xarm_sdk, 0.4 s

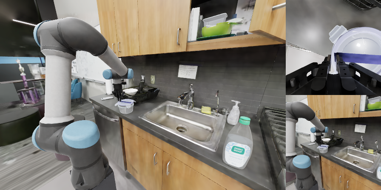R 419 400 236, 0 0 -100, 42 -91 0, 11. Camera -72 -413 568, 67 68 -31, 70 -71 -3
arm.set_servo_cartesian([419.2, 399.8, 235.7, 179.9, 0.2, 24.8])
arm.set_gripper_position(109)

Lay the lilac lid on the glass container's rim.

arm.set_servo_cartesian([419.1, 400.3, 232.3, 179.9, 0.5, 24.7])
arm.set_gripper_position(0)
